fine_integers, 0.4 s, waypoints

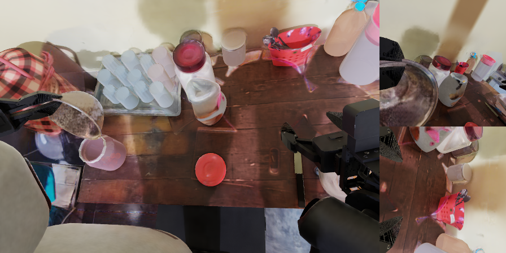R 370 -341 182, 76 21 -61, 26 -97 -1, 92. L 377 286 312, 55 -73 -40, -59 0 -81, 5. Camera 149 -202 716, 33 26 -91, 9 -97 -24
36954,-34127,18159,-26874,-3503,-13213,9240,37682,28606,31205,-13777,21587,-16617,515

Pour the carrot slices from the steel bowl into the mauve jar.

36954,-34127,18159,-26874,-3503,-13213,9240,39958,25120,30031,-17588,21989,-15500,0
